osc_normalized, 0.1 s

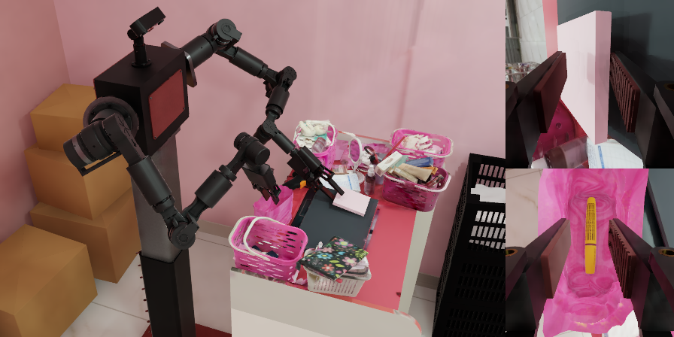R 397 4 134, 13 44 -89, 96 -27 0, 31. L 594 187 72, 81 -15 -56, -57 1 -82, 35. Camera 869 -1471 1321, -29 77 -56, 94 35 0

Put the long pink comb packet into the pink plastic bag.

[0.037, -0.060, 0.089, -0.017, 0.044, -0.204, 0.25, -0.053, 0.001, 0.015, 0.000, 0.039, 0.000, 0.15]
